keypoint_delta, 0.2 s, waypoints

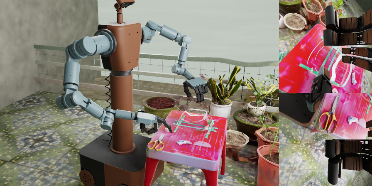R 73 792 1495, -5 100 3, -88 -6 47, 142, tips -77 -44 123, -124 -201 94, -100 -216 87, -14 -81 61, 5 -92 53. L 392 728 1865, 5 100 8, 61 3 -79, 58, tips -76 73 109, -83 141 115, -59 151 113, -12 82 61, 8 91 52. Base. Camera 902, 0 34 94, 100 0 0

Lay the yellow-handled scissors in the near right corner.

done
